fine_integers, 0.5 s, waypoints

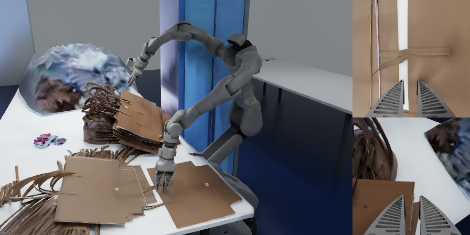R 556 -579 361, 35 -48 -81, -25 -88 41, 33. L 618 368 24, 22 5 -97, -97 2 -22, 29. Camera 1016 1682 920, -32 -88 -34, -94 35 0
55583,-57883,36084,26003,-2280,5577,3327,61753,36849,2402,-20594,20928,-1759,2907

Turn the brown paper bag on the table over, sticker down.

55583,-57880,36075,26003,-2297,5600,3470,61838,36828,2058,-20484,20935,-1808,2998
